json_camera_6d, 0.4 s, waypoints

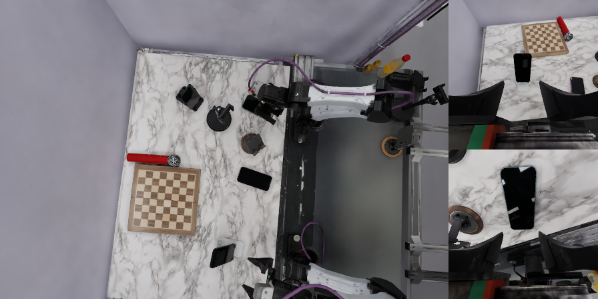R 203 -170 1011, -28 -6 96, 47 -88 8, 86. L 79 416 781, -91 -14 39, 19 -98 9, 87. Camera 1054, 0 -8 -100
{"right": {"position": [0.203, -0.170, 1.011], "rotation": [-0.839, -0.471, -0.271, 0.467, -0.880, 0.084], "gripper": 0.086}, "left": {"position": [0.079, 0.416, 0.781], "rotation": [-0.371, -0.157, -0.915, 0.186, -0.978, 0.093], "gripper": 0.087}}

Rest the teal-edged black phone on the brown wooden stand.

{"right": {"position": [0.207, -0.167, 1.059], "rotation": [-0.862, -0.439, -0.255, 0.438, -0.897, 0.066], "gripper": 0.087}, "left": {"position": [0.079, 0.416, 0.781], "rotation": [-0.371, -0.157, -0.915, 0.185, -0.978, 0.093], "gripper": 0.087}}
